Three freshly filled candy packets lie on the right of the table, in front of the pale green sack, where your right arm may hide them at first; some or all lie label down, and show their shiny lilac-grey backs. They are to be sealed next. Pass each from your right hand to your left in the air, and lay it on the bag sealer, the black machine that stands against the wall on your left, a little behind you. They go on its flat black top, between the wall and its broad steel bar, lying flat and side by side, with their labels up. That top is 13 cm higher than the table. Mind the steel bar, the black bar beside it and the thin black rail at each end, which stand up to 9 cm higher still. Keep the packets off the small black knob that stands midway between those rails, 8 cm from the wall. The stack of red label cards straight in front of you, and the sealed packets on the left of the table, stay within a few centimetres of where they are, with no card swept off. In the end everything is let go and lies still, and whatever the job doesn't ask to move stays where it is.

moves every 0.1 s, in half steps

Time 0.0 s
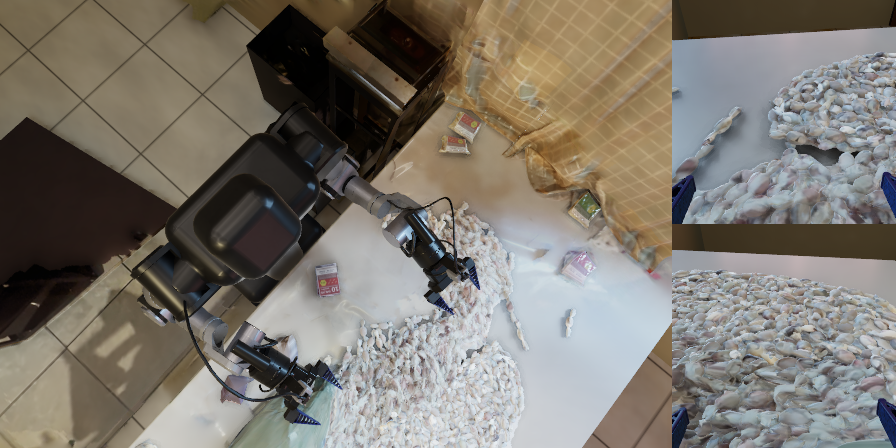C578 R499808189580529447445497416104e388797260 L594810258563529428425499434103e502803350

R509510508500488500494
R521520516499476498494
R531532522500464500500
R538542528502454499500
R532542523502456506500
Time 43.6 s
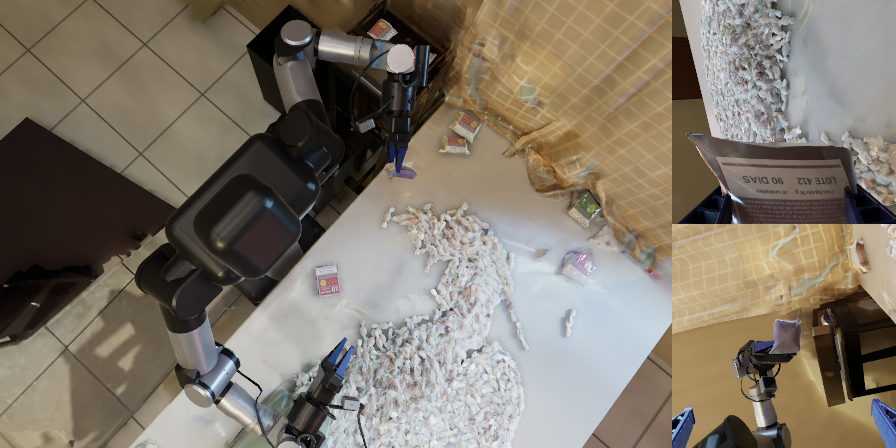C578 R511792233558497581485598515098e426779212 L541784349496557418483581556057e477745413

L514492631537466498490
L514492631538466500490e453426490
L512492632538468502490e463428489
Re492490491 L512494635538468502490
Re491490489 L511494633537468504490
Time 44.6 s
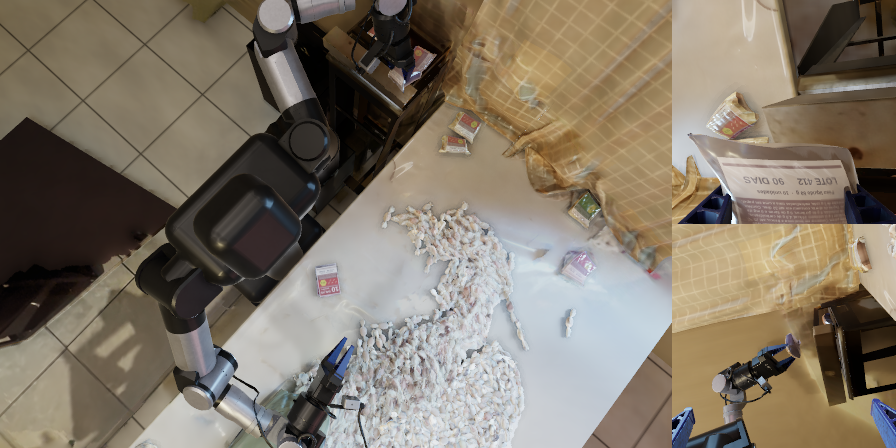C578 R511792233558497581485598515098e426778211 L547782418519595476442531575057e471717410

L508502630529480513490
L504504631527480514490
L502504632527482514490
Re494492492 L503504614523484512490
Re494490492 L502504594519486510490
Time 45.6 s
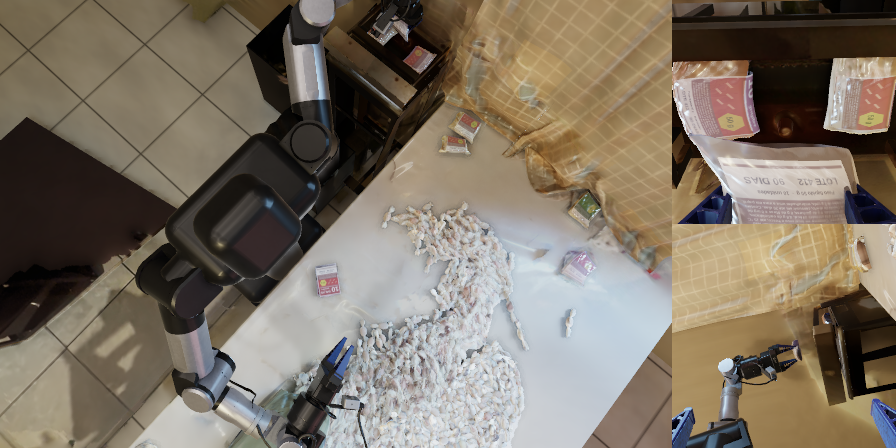C578 R511792233558497581485598515098e425777210 L549783458507599508426500567057e489712412

hold
hold
hold
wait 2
L497528500498500501490
L496554501
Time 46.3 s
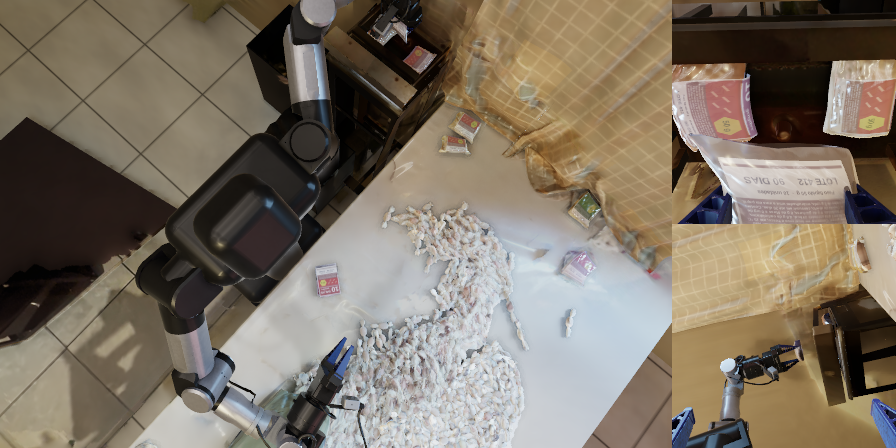C578 R511792233558497581485598515098e425777210 L549786458506599508426499567057e490715412

L492582499495500504490
L490598498494500502490
L492604496494500502490
L491606495
L493586495
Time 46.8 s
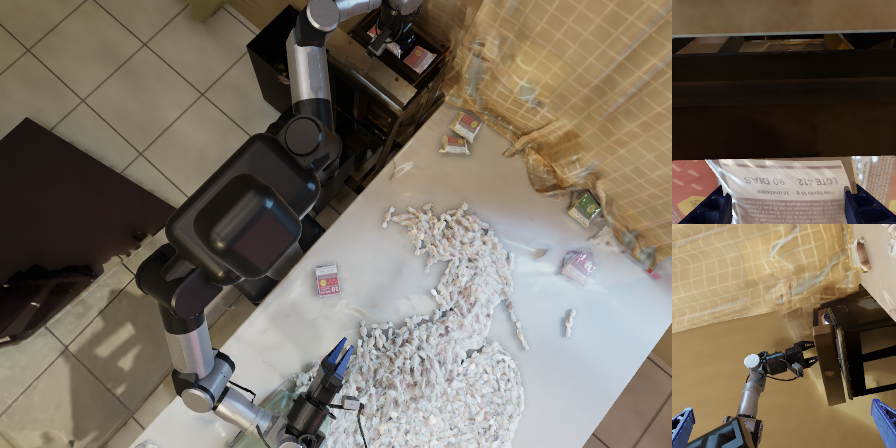C578 R511792233558497581485598515098e425777210 L547811458504600505426500567056e490725415

L494566492
L498544494
L498530494
L499514498
L499504498
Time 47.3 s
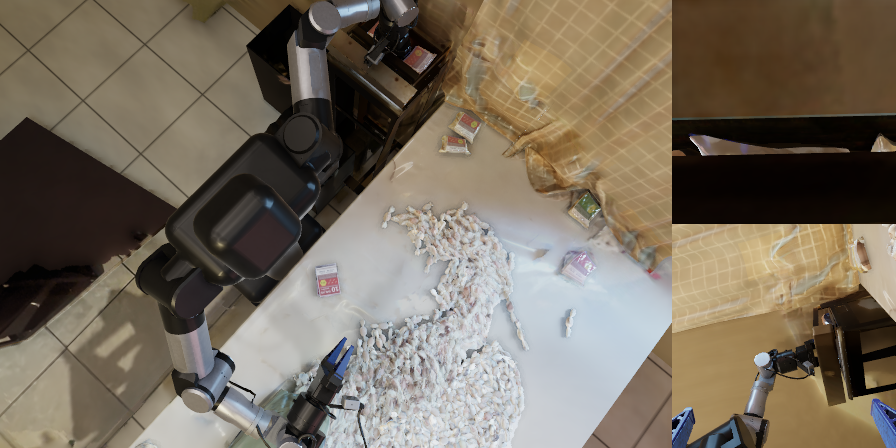C578 R511792233558497581485598515098e425777210 L546820457504600505426500567056e490730415

hold
hold
L499502498500500500514
L499502498500500500512
L499500498500500500509
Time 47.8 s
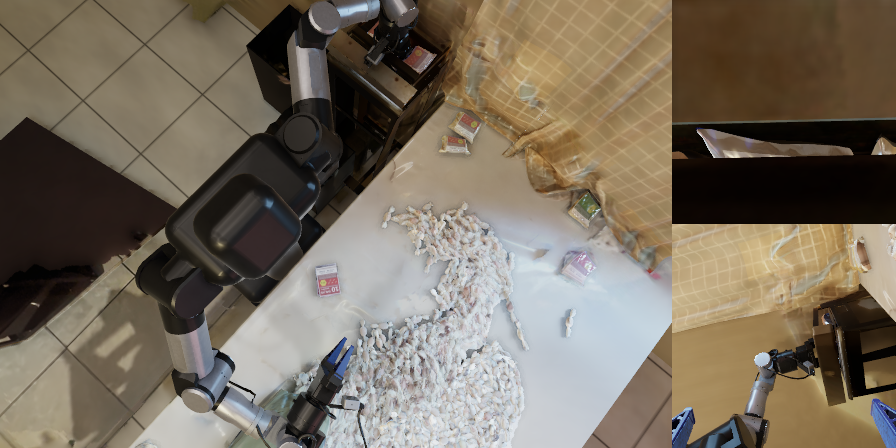C578 R511792233558497581485598515098e425777210 L546820457504600505426500567067e490730415

hold
hold
hold
L501486502
L501472502
L503450500
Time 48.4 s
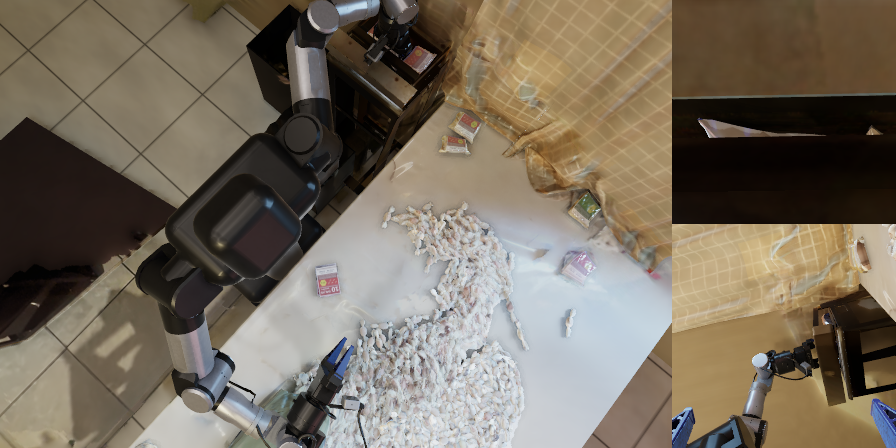C578 R511792233558497581485598515098e425777210 L546816457504600505425500567067e490728415

L503434500
L504410499
L506394498
L509388498
L510388500
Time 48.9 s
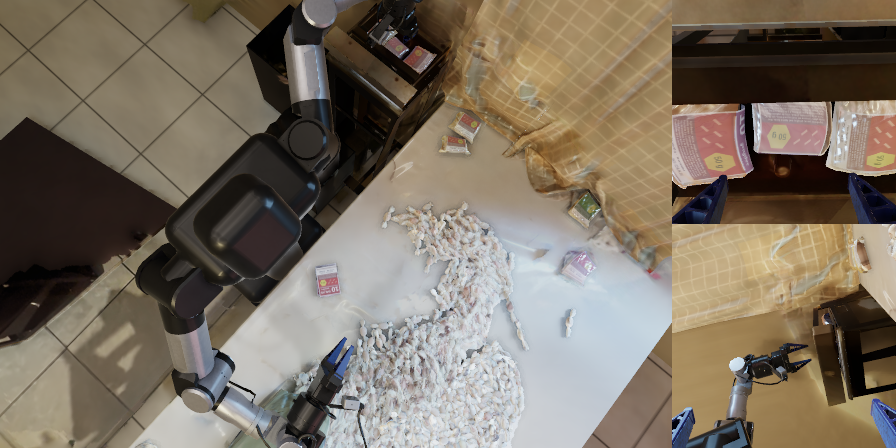C578 R511792233558497581485598515098e425777210 L547791457504600504426500567067e489717413

L509412498
L507434499
L503466500
L503488500
hold
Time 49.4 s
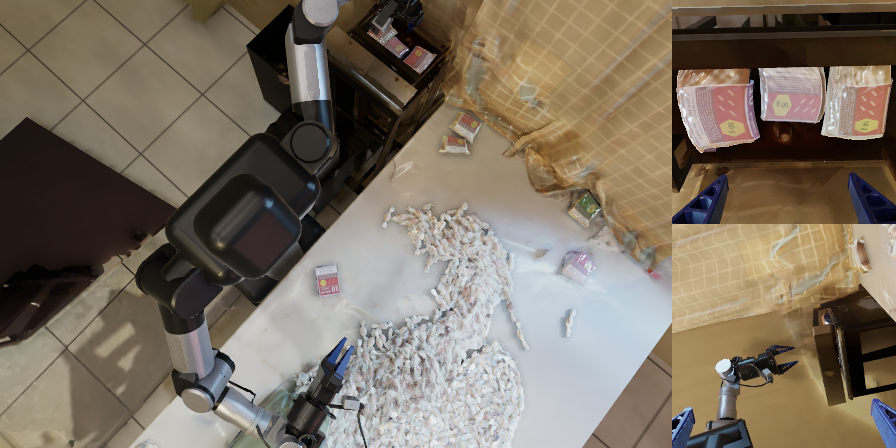C578 R511792233558497581485598515098e425777210 L548780457504600505426500567067e491712411

hold
hold
hold
hold
hold
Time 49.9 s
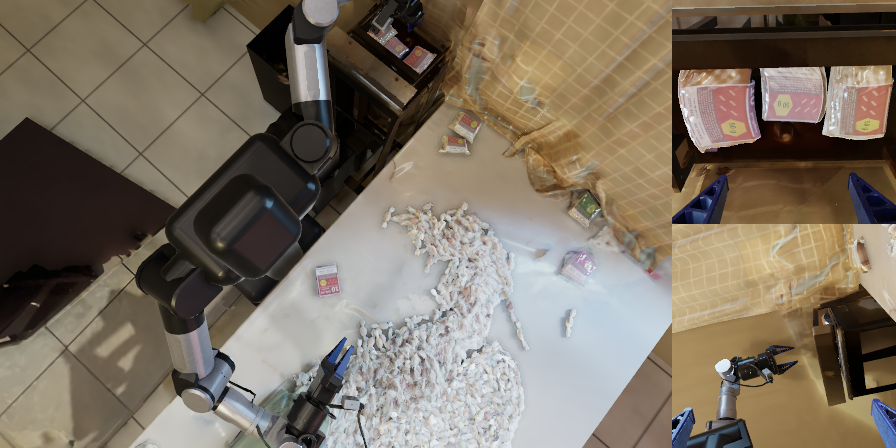C578 R511792233558497581485598515098e425777210 L548780456504600505426500567067e491711411

hold
hold
hold
hold
hold
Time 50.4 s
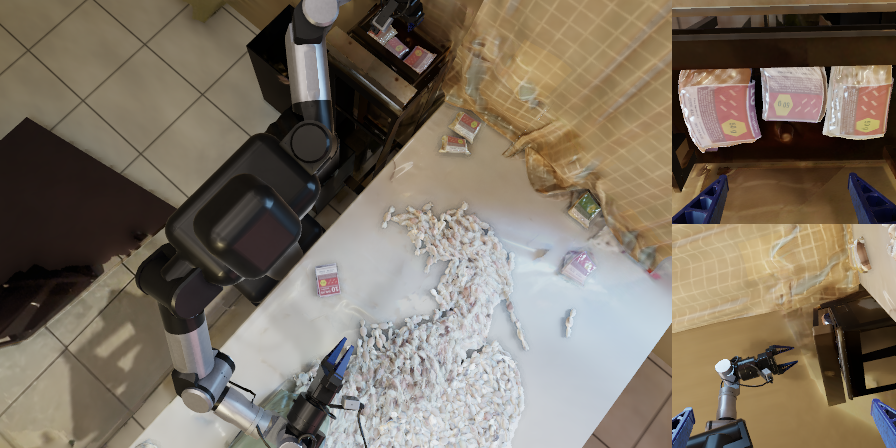C578 R511792233558497581485598515098e425777210 L548780456504600505426500567067e491711411

done
